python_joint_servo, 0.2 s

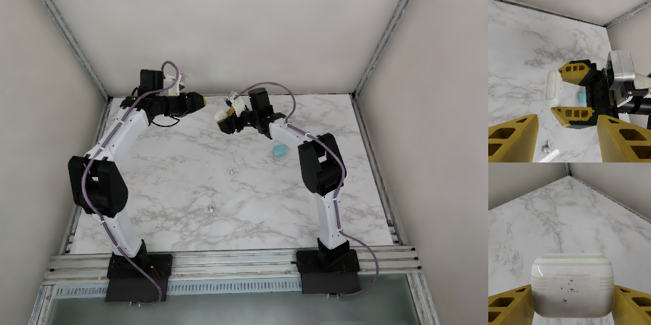R joints 26 125 94 -3 -36 -11, 494 35 148, 37 81 -45, 86 -48 -16, 58. L joints -10 107 95 -31 37 -25, 474 108 245, 46 -71 -54, -26 -68 68, 45. Camera -147 -17 938, 50 -2 -87, -3 -100 1
right.servo_j([0.453, 2.178, 1.640, -0.047, -0.622, -0.195])
right.gripper.move(0.058)
left.servo_j([-0.177, 1.864, 1.661, -0.534, 0.644, -0.430])
left.gripper.move(0.045)

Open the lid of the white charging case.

right.servo_j([0.454, 2.143, 1.645, 0.015, -0.651, -0.210])
right.gripper.move(0.017)
left.servo_j([-0.204, 1.885, 1.673, -0.478, 0.613, -0.451])
left.gripper.move(0.046)
